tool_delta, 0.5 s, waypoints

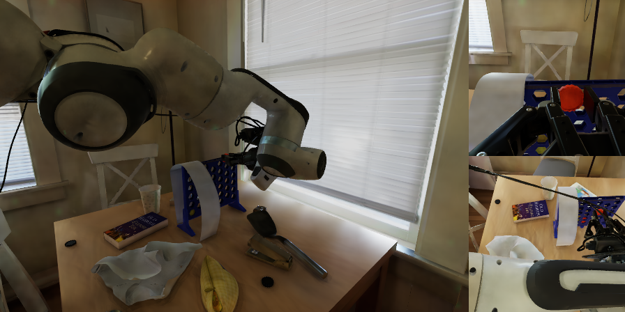R -23 190 797, -69 10 71, 72 0 70, 30. Camera 461, 0 23 97, 100 1 0

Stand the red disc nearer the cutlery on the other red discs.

R510499559500499500470
